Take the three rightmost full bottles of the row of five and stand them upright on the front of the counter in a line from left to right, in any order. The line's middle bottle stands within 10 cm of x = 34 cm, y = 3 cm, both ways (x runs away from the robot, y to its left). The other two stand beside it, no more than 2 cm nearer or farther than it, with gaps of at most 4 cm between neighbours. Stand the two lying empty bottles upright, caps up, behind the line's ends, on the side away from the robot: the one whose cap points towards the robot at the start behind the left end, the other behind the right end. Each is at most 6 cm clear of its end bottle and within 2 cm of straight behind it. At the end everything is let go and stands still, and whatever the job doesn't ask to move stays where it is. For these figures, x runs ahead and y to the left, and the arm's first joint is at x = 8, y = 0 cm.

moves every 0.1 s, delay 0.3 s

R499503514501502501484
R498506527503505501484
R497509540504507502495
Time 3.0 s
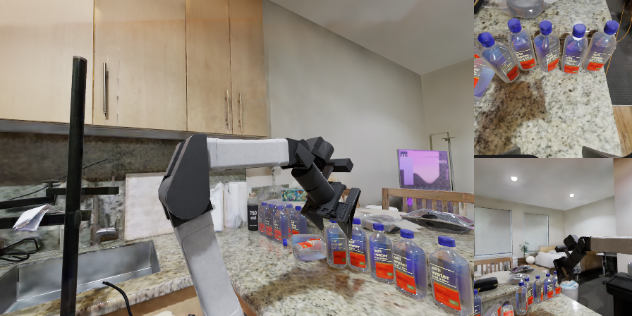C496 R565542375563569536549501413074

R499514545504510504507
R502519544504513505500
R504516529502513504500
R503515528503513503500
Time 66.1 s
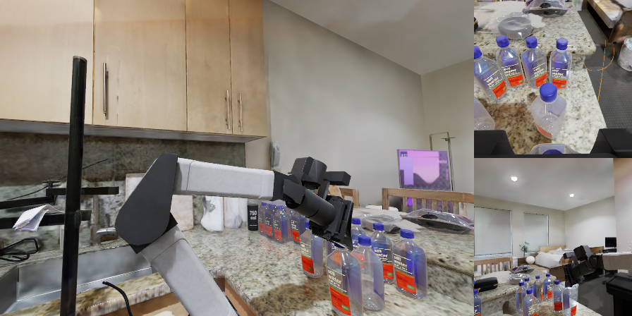C496 R568549370579549538544499410026

R500520500499501505490
R500520500499501505490
R499520499499501505490
R500516500498501504490
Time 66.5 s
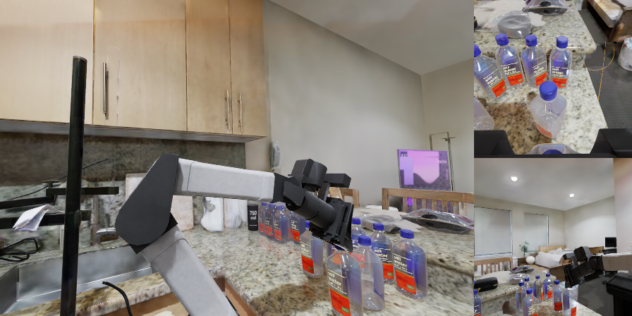C496 R568550370579548538544499410026

R501512500499500504490
R502507500
R501506500
R499506499
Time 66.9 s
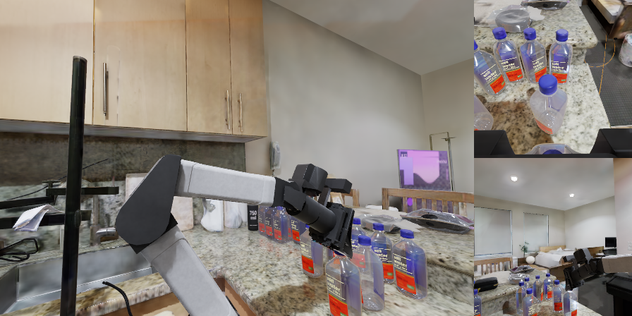C496 R567553370578550537543499410026

R498506499499500503490
R497506499499500503490
R497506499499500503490
R497506499499500503490
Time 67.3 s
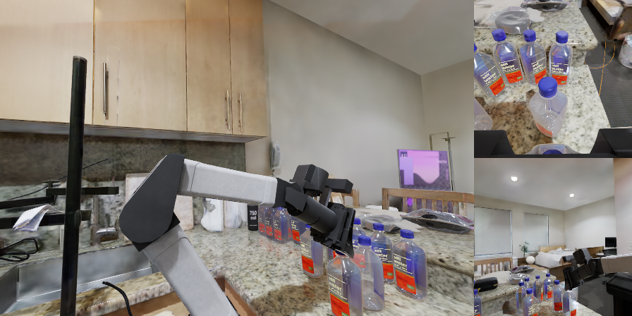C496 R568553371579549537543499410026

R497506499499500503490
R497506499498500503490
R497505498498500503490
R497505498
R496505498
R496505498
R496505498
R496505498
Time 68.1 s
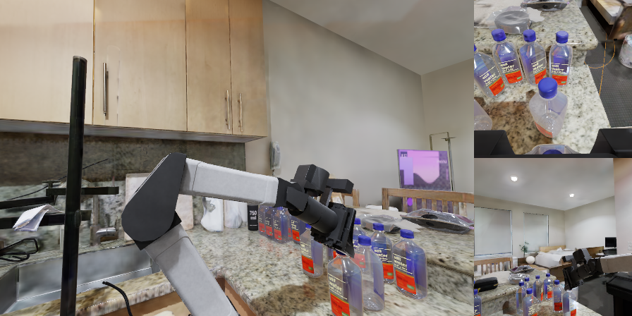C496 R569553371578550537543499410026

R496505498
R497505498
R497505498499500502533
R497505499499500502533
R497505499499500502531
R499501500500500500510
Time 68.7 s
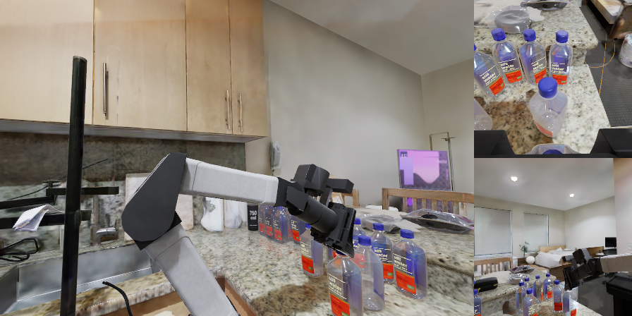C496 R569553371578550537543499410027

R502498500
R502497501
R502497501
R502497501
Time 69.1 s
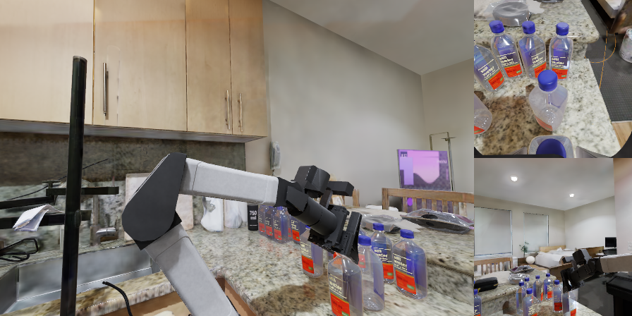C496 R567555370577553536543499410059

R499487499
R495476497
R501467499
R507460502
R519465506501501498500
R529479509
R530492509498502504500
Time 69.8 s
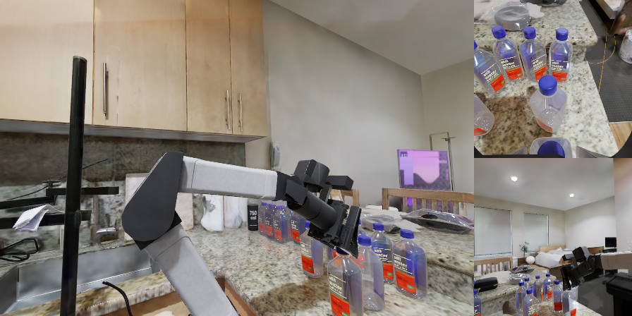C496 R568549370577552536543499410058

R533496509498502504500
R535493509
R537491509
R539494510500502500500
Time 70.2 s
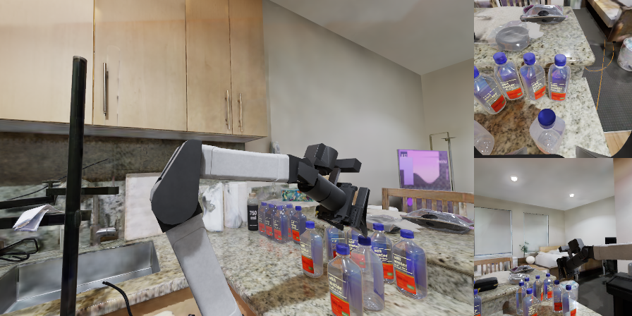C496 R577541374578551536542500409058

R540497511
R540498512
R540498511501502499500
R538497510
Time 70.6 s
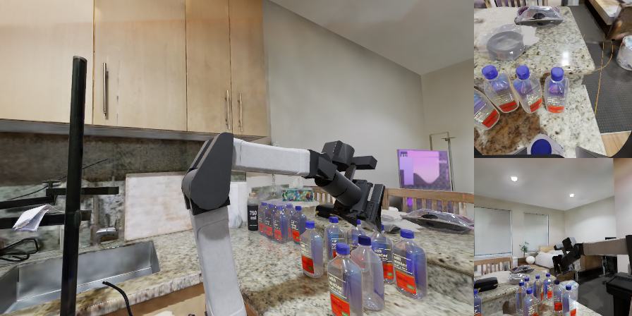C496 R589540378578553535541500409058

R534496509501501497500
R530496507501501497500
R524495505501501497500
R522494504501501496500
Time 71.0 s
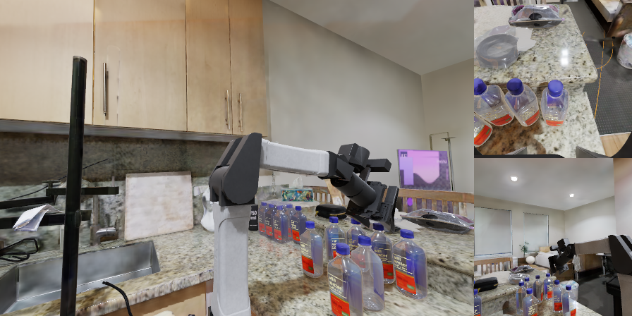C496 R600542382577555533540500408058

R520494503501501496500
R519494503501501496500
R518494503501501497500
R518495502501501497500
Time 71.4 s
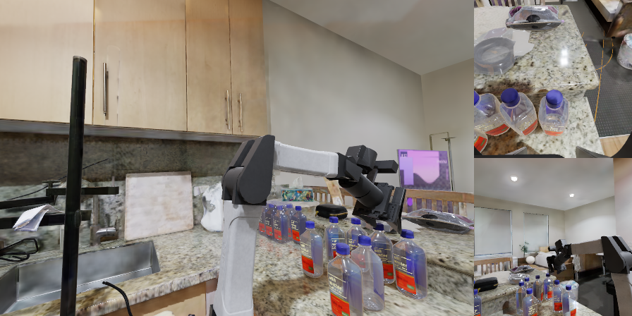C496 R606543383577555533540500408058

R517495502501501497500
R516497502501501497500
R514497501
R512496500
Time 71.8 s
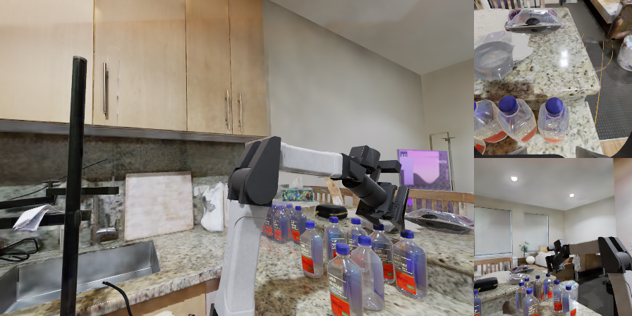C496 R609543385577554533539500408058

R510494500501501497500
R510493500501501497500
R510493500501501497500
R508495499
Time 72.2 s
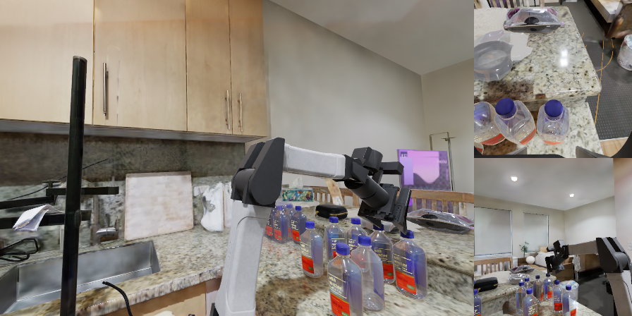C496 R611544385577555533539500408058

R505498499
R502499499
hold
hold
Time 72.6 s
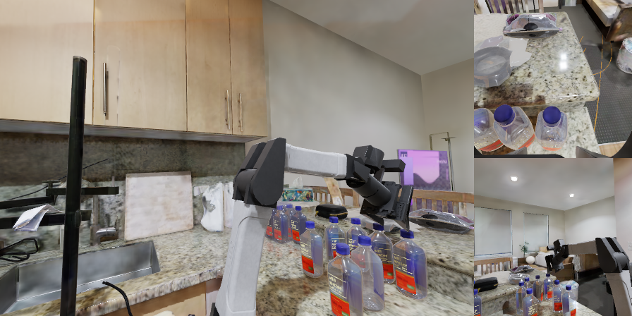C496 R613543385579552533539500408058

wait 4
R508506504
R517511507
R526517511
R529521512
R528519512
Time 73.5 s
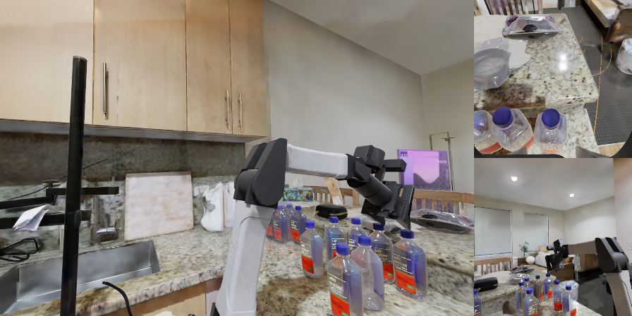C496 R615543386579552533539500408058

R526515511
R520509508
R514504506
R509502503
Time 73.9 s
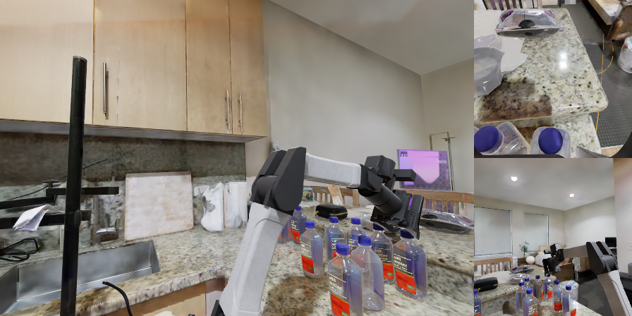C496 R624550390578553532539500408058

R506501502
R504501501
R503502501
R502502501
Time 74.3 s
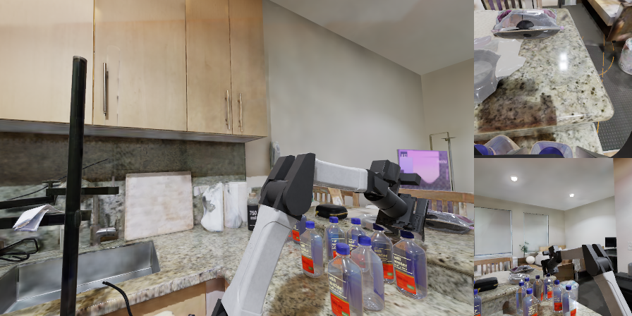C496 R628552392579553533539500408058

R501502500
R500502500
R500502500
R500502500500500500460
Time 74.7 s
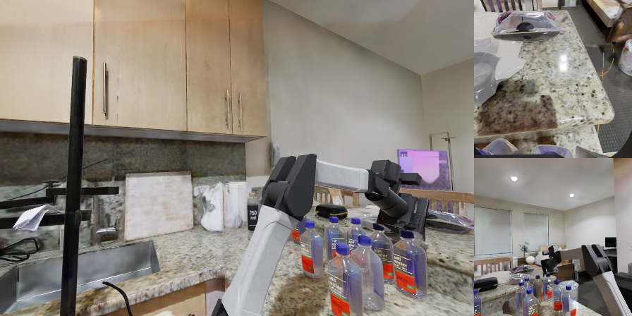C496 R629552392579552533539500408058

R500502500500500500460
R500502500500500500460
R500503499500500500474
R500502499500500500474
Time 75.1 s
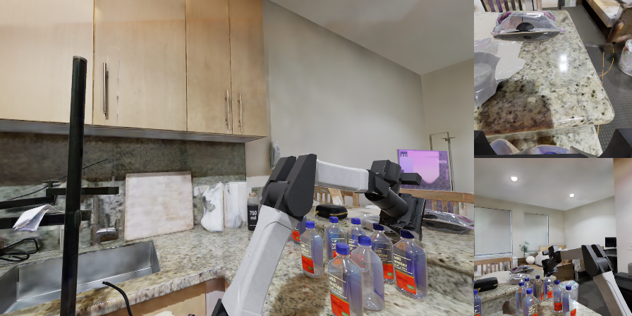C496 R629552392579552533539500408044

R499503500500500500474
R499497500
R500491499
R500483499
R500474500
R499470499
R498465498
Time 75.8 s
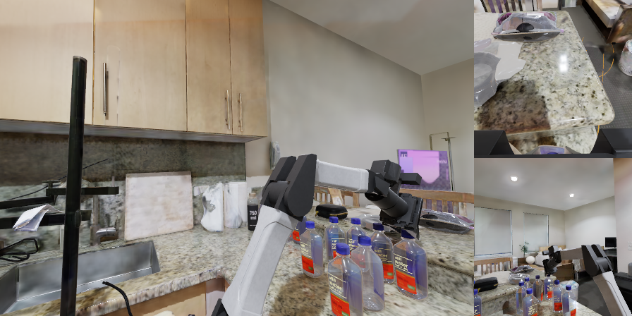C496 R630552392579552533539500408027

R497466499
R499466499502500495490
R502465500503500494490
R502465501503500493490
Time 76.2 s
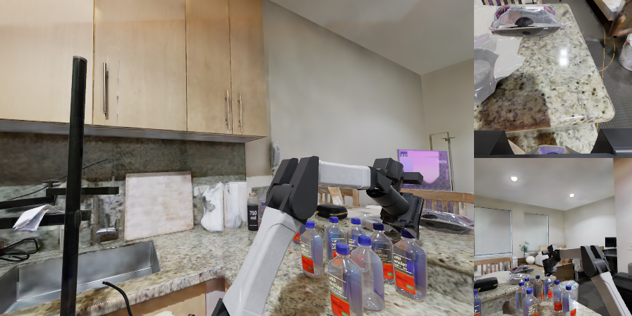C496 R629552392576557532539500408027

R503465501503500493490
R503465501503500492490
R504466501503500492490
R504470502503500492490
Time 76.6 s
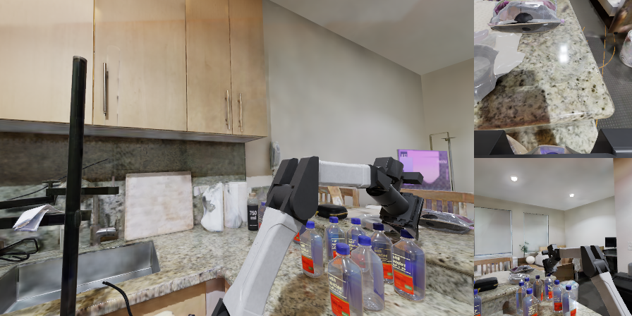C496 R628552392575559531539500408027

R503475501503500493490
R502480500502500495490
R501482500502500495490
R501482500502500495490
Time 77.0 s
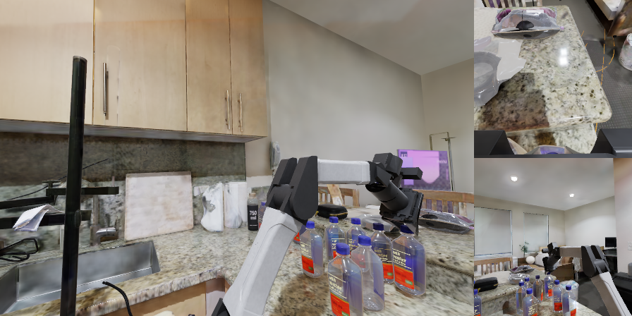C496 R629549392576557532539500408027

R501483500502500496490
R501484500502500496490
R500486500502500496490
R500488500501500497490
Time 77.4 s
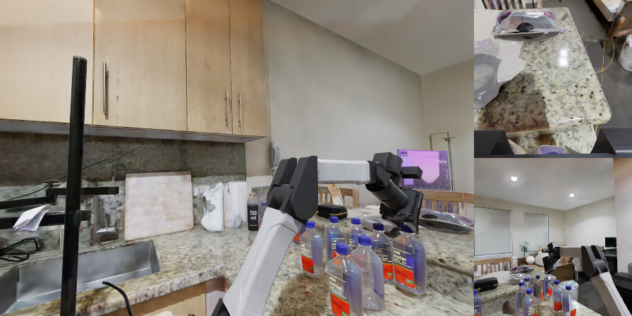C496 R629548392577556532539500408027

R501493500
hold
R501506500
R500507500
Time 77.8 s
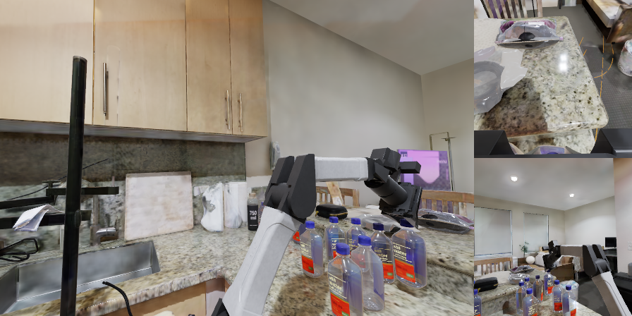C496 R629543392579552533539500408027

R500507500
R494500498499498501490
R487494495498497501490
R473481492497493500490
R458469490496490499490
R445462497496487499490
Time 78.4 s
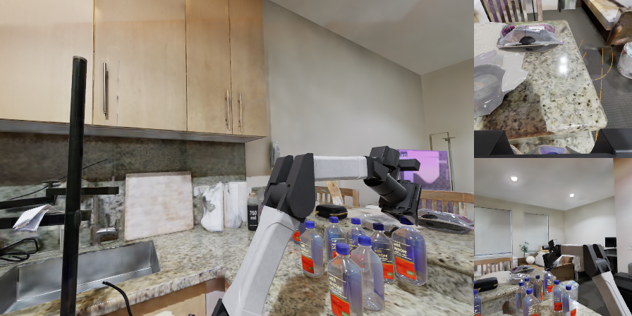C496 R629542392579551533539500408027

R439462507497484499490
R444478521499484501490
R448498532499483504490
R455517539499483507490
